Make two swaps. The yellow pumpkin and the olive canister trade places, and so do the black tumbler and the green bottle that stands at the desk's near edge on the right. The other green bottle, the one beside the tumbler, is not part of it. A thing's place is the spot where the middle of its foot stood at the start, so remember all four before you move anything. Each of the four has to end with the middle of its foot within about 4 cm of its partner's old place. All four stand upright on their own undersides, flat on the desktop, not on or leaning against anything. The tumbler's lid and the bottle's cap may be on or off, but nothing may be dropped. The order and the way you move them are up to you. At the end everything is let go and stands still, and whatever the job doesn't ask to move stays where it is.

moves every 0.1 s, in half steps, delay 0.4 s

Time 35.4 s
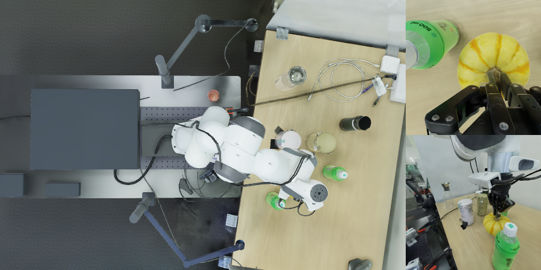C588 R630962197502600497538502593014e547827244

R577570454507496502490
R560558480506496500490
R548536499506496497490
R541518509504498496490
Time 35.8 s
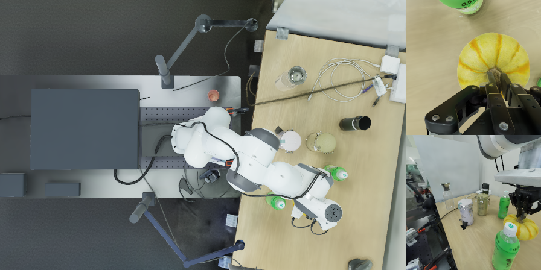C588 R643967179501600496537503593014e559834235

R536502513503498494490
R533496516505498493490
R532490517505498493490
R532486517505498493490
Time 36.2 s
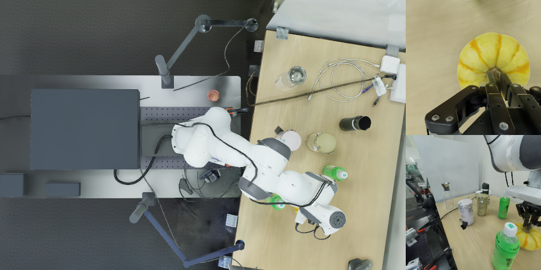C588 R646978174498600497536503593014e568841229

R530484515503498494490
R529482517503498494490
R529482517503498494490
R529482517503498494490
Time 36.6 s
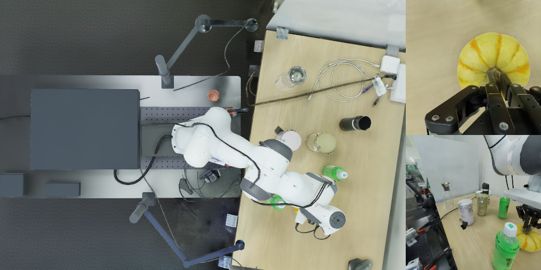C588 R646980174498600497537503593014e569843228

R525484518503498494490
R518488516
R508492512
R500494506
R494496503
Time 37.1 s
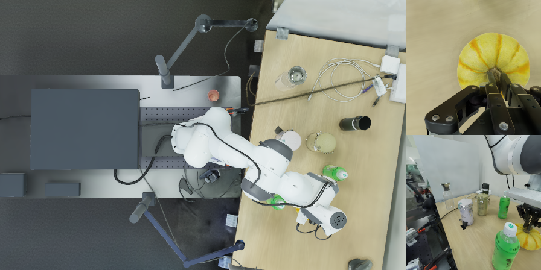C588 R649978175500600498536502593014e570843229

R493496501
R493496501
R493496501
R493496501
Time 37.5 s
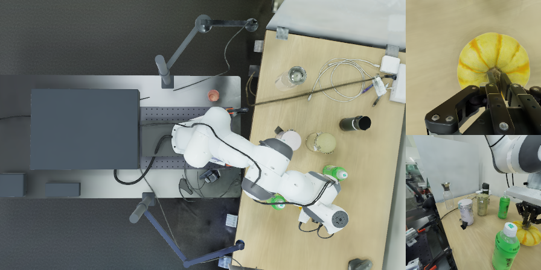C588 R651978176501600498536501593014e570843229

R493498501
R493498501
R493500501
R493500501
R494500500
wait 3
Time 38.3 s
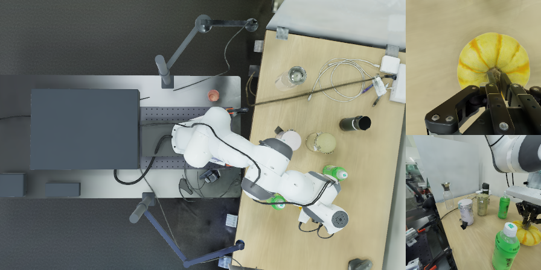C588 R651977176501600499536501593014e570842229

hold
hold
R504504499
R507508496499500499490
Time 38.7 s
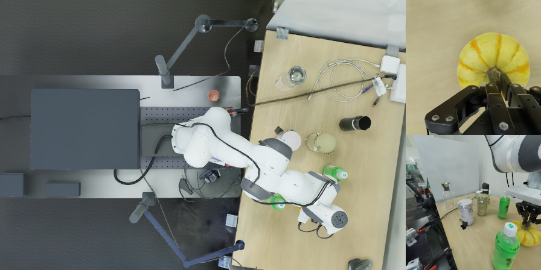C588 R650977176501600499536501593014e569842229

R507514496
R507518496
R507522496
R507524496
R509524495
R509524495
R509522495
R509520495499500499490
R512518495499500499532
R513516493497500497532
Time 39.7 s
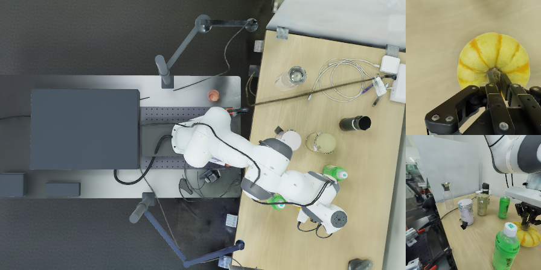C588 R649979177500600499536501593014e570842229

R513516493497500497531
R512516495499500499522
R512518495499500499512
R512518495
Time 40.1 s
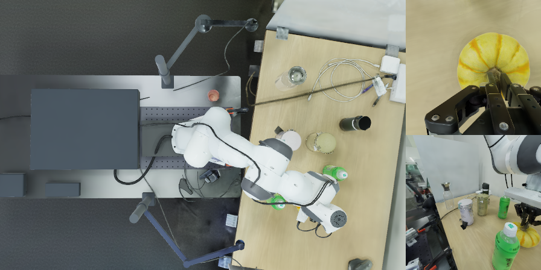C588 R649979177500600499536501593024e570842229

R509518495
R507518496
R506512497
R504506499
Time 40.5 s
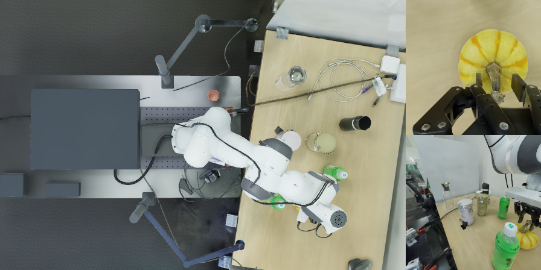C588 R649979176500600499536501593046e570843229

R504500499
hold
hold
R498498504
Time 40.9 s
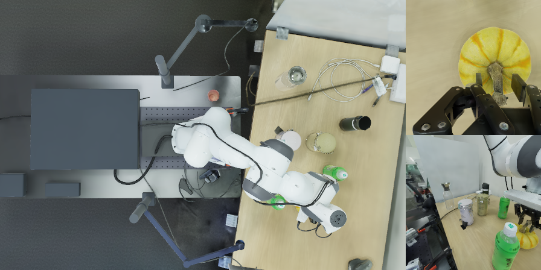C588 R650981176500600499536501593046e571844228

R498498504
R497498503
R497498503
R497498503
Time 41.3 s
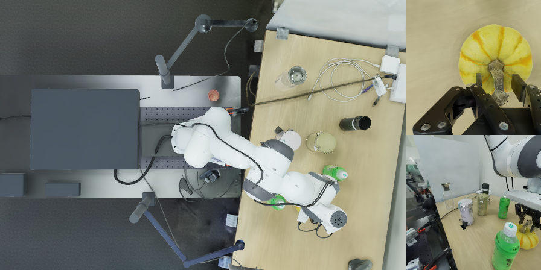C588 R651981176500600499536501593046e571844228

R497498503
R497498503
R497498503
R497498503
R497498503
R497498503
R497498503
R497498503
R497498503
R497498503
R497498503
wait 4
R497474500
R497452500
R504410513
R509376524
R523362555
R536360581
R549382607497500500540
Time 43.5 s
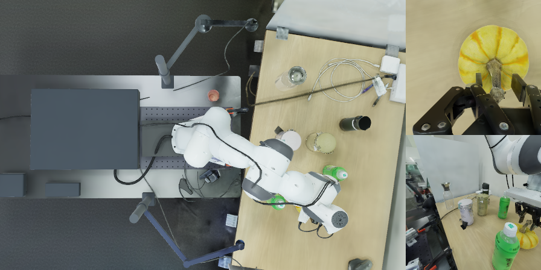C588 R651974177500600499536500593046e568841231

R557402621497500500540
R563428627496498501538
R567446626494500503529
R573458626494500503519
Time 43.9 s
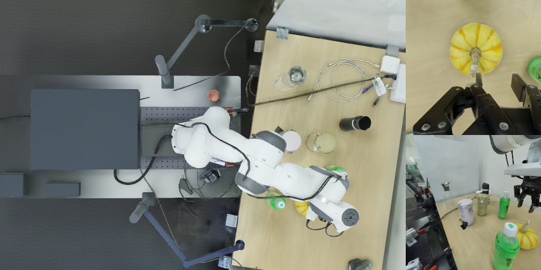C588 R656955188501600501536499593049e562835237

R578466626494500503509
R581474627
R584478627
R590486627
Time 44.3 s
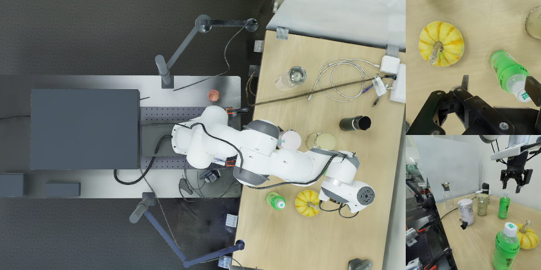C588 R665944211502600501535499594088e559831245

R595492627
R598498627
R602502629
R604504627
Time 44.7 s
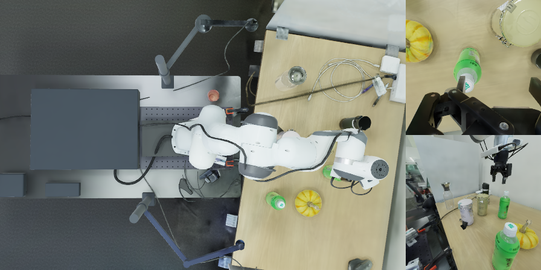C588 R675938234501600501534499594088e562832250

R605504626
R597506606
R590506586
R570510544
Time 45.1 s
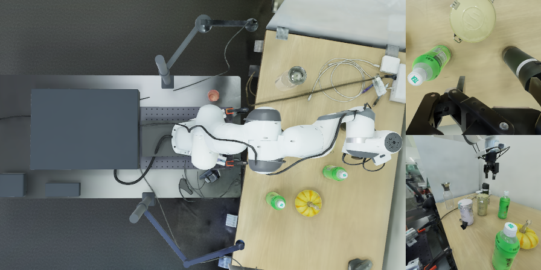C588 R685936258501600500534499594088e568836255

R553512511
R540514490
R532514484
R526510487
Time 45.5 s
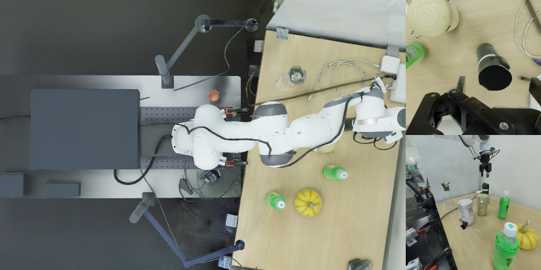C588 R694934276501600500534500594088e576842259

R520506492
R511498498
R504494502
R499494501
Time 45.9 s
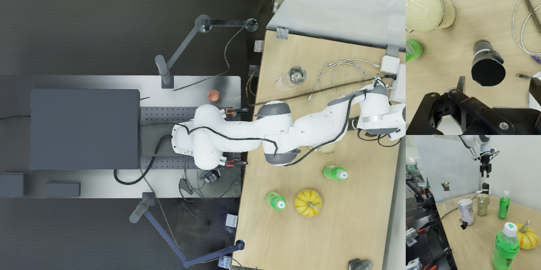C588 R698936274500600498535501594088e580845259

R496496501
R494498503
R494500503
R494500503
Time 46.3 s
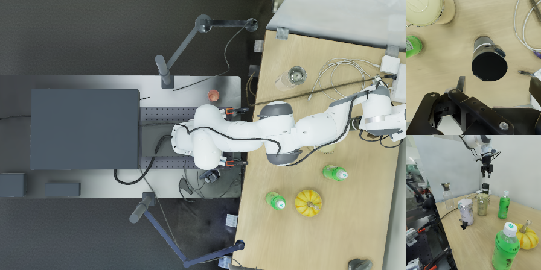C588 R700936274501600498535501594088e581847259

R494500500
R494500500
R494500500
R494500500
R494500500
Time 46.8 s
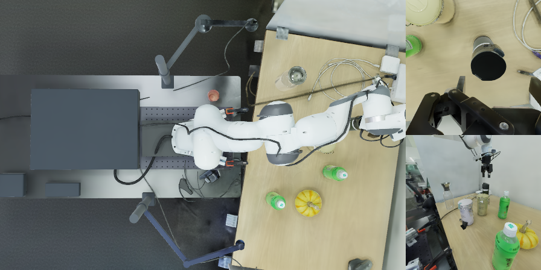C588 R699936274500600498535501594088e581847259

R496498498
R496498498
R496498498
R496498498
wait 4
R504500502
R504500502
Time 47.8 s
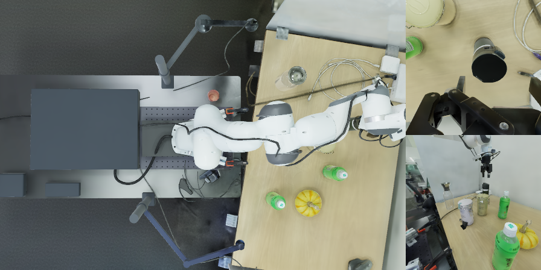C588 R698936274500600498535502594088e581846259

R503512500
R501522499
R503546497
R502566496
R504580496
R509586498
R511574498
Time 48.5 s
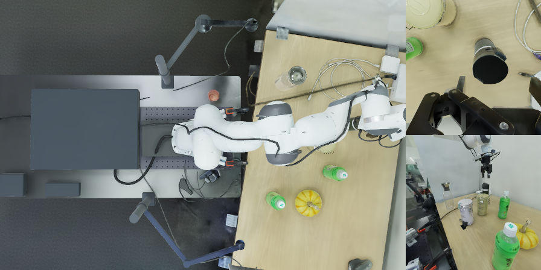C588 R698938274500600498535502594088e581846259

R513560499
R514542498
R514530498
R514518498
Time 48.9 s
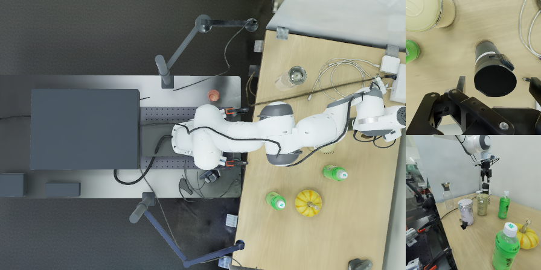C588 R697949273500600498535502594088e582847259

R514514498
R514510498
R514510498
R514510498500498497460
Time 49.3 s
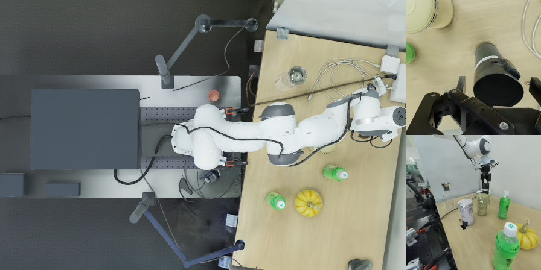C588 R697953273500600499534501594088e583849259

R514510498500498497460
R511510498500500497460
R509508498500500500460
R507504499500500500460
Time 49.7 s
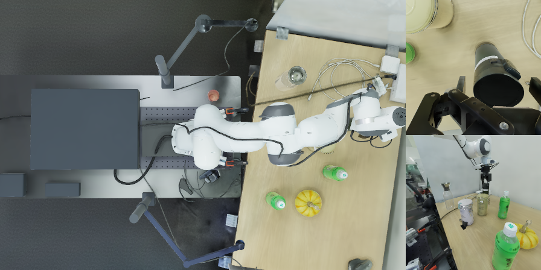C588 R697953273500600499534501594079e583849259

R507504499500500500460
R506504497500500500460
R504504499
R504504499
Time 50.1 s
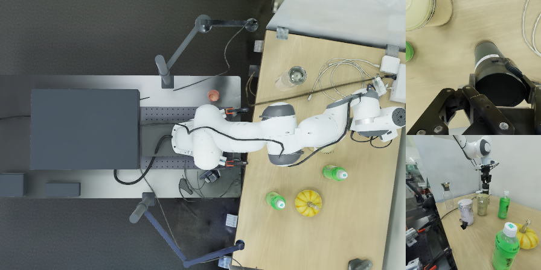C588 R698954273501600499534501594062e584849258

R503504500
R503504500
R501506501
R500504500
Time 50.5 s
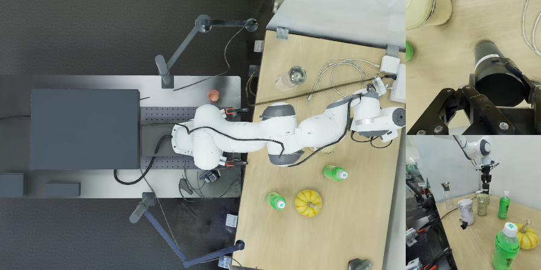C588 R698954273501600499535501594062e584850258

R499504501
R499504501
R499504501
R499504501
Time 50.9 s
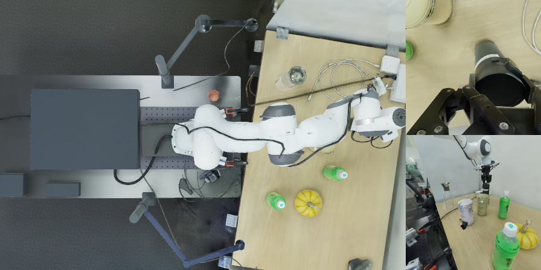C588 R699953273502600499535501594062e583849258

R499504501
R499506501
R497478503
R496452501
R486402497
R476354492
R453312481
R432290473
R407292464
R389302459
R368326451506496503490
R349344446506496503490
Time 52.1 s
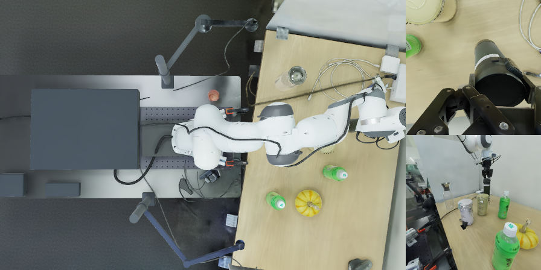C588 R698936270502600497535502594062e579844258

R331370438506498503490
R319390430506498503490
R306420425506498503490
R298442422506498503490
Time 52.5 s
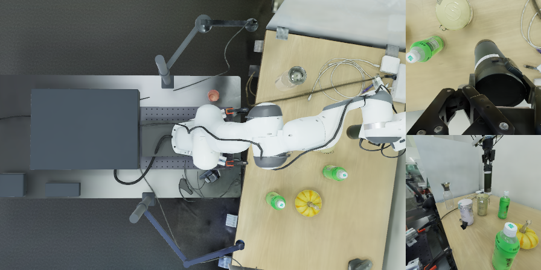C588 R685907260502600496535503594062e562833256

R294472421504498502490
R292492422506498500490
R296522426507498499490
R303544431506498497490
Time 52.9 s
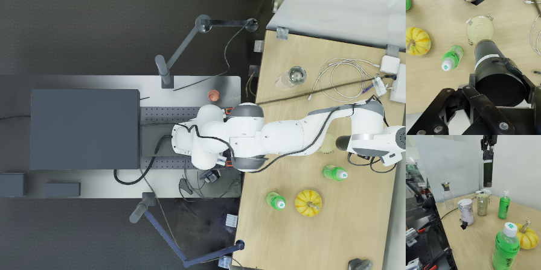C588 R667896248501600496535503594062e546825256

R320572440506498495490
R335592448505496493490
R353616456503496492490
R367632459503496492490
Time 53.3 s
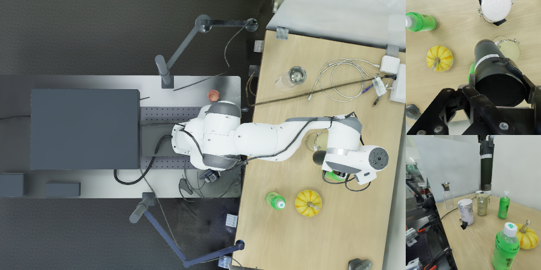C588 R639899230498600497535504593062e524822258

R384646465502498493490
R395654469499498493490
R417646478497496494490
R435636486497496494490
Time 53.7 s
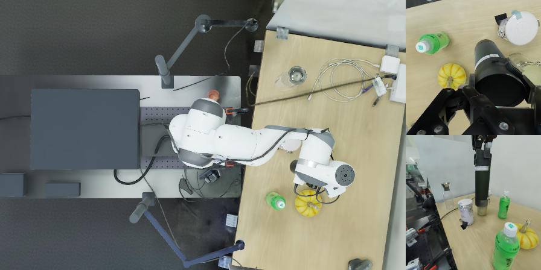C588 R622914222498600499535502594062e512822259

R456604494
R472580496
R483554496
R489536497
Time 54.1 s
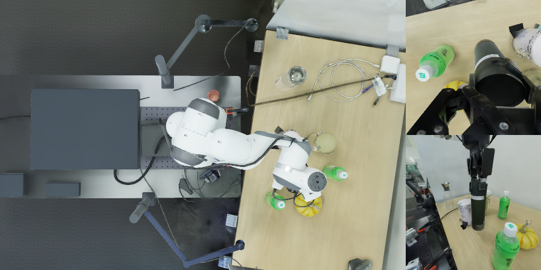C588 R610938217499600499535501594062e510822259

R492524497
R492516497
R490508498
R487502498
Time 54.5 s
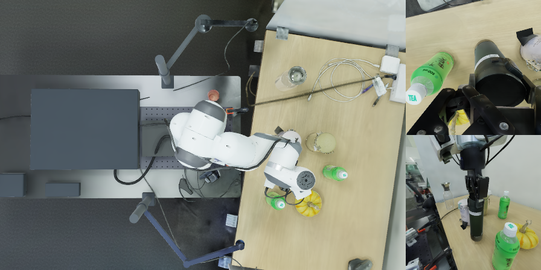C588 R608949217500600499535501594062e514822258

R487498498
R487496498
R487496498
R487496498
